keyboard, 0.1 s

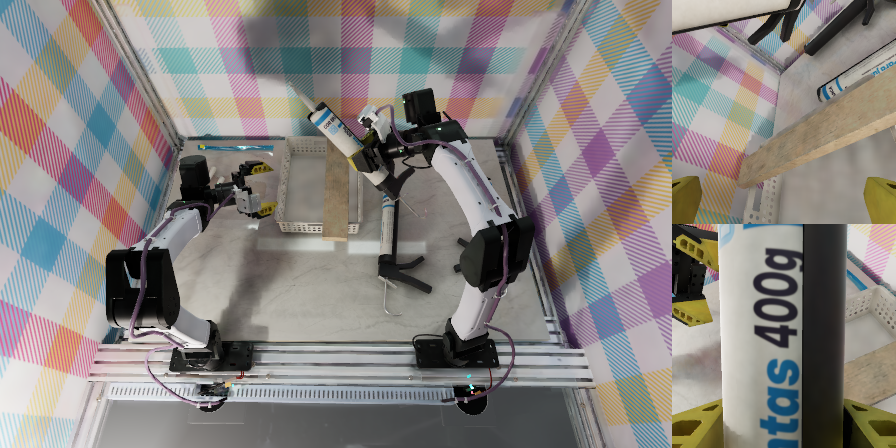R 44 667 593, -82 52 25, 38 17 91, 49. L -168 744 551, 92 19 34, 7 77 -63, 81. Camera 980, -1 86 51, 100 1 0

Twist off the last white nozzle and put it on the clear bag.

R> d4 f7 w10 i3 q1 l2 x43 L> a4 r2 w8 i2 x22
